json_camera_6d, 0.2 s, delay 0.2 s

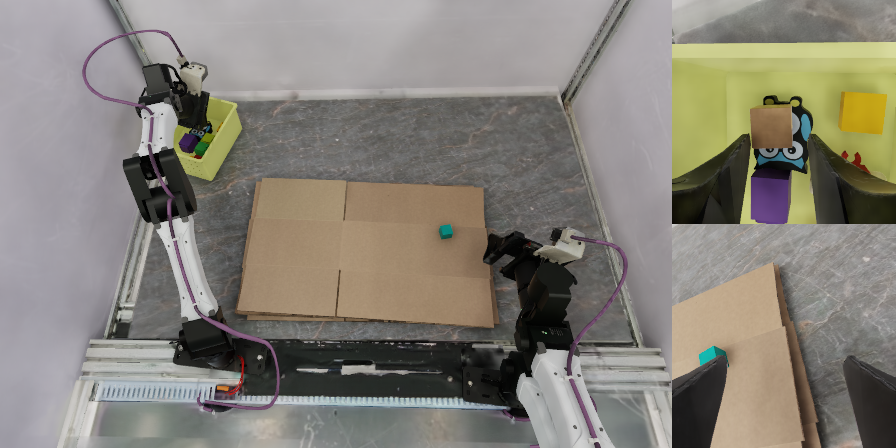R 371 42 936, 14 -74 66, 92 35 20, 85. L -377 -286 1205, 16 -27 95, 94 32 -6, 41. Camera 977, -4 -47 -88
{"right": {"position": [0.371, 0.042, 0.936], "rotation": [0.377, -0.578, -0.724, 0.916, 0.349, 0.198], "gripper": 0.085}, "left": {"position": [-0.377, -0.286, 1.205], "rotation": [0.289, -0.907, -0.306, 0.945, 0.322, -0.062], "gripper": 0.041}}

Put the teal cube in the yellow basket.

{"right": {"position": [0.371, 0.042, 0.936], "rotation": [0.377, -0.577, -0.725, 0.916, 0.348, 0.199], "gripper": 0.085}, "left": {"position": [-0.360, -0.318, 1.103], "rotation": [0.333, -0.865, -0.376, 0.927, 0.372, -0.036], "gripper": 0.042}}
